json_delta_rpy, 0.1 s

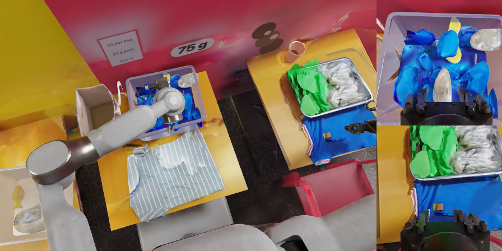R 286 -746 198, 29 -4 -95, -8 -100 2, 45. L 552 -58 207, 31 0 -95, 1 -100 0, 57. Camera 141 -29 1256, 29 -8 -95, -27 -96 0

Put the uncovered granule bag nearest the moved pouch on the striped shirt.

{"right": {"grip": 0.52}, "left": {"position": {"x": 1.4, "y": 0.4, "z": -7.7}}}
